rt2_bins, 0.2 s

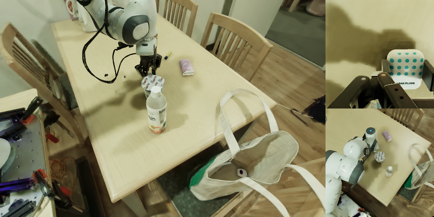R 616 150 23, 1 0 -100, 97 24 1, 44. Camera 358 -423 556, 31 54 -78, 87 -50 0

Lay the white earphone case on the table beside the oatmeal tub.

0 128 128 126 128 128 128 243
